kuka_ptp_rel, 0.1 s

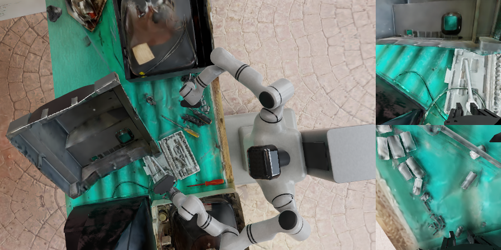R joints 33 81 -137 -75 -132 -83 140, 270 -444 24, -8 -42 -90, 98 -21 1, 29. L joints -56 -100 109 75 133 78 -164, 472 82 143, 36 -22 -91, -84 -50 -21, 21. Camera 319 -102 1511, 0 -6 -100, -99 13 -1

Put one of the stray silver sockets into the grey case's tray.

R: PTP_REL {A1 -0.24, A2 0.39, A3 -0.24, A4 0.86, A5 -0.32, A6 0.79, A7 -0.28}
R: GRIP(29.0)
L: PTP_REL {A1 0.50, A2 2.10, A3 -1.27, A4 1.67, A5 -1.58, A6 1.62, A7 0.63}
L: GRIP(19.6)
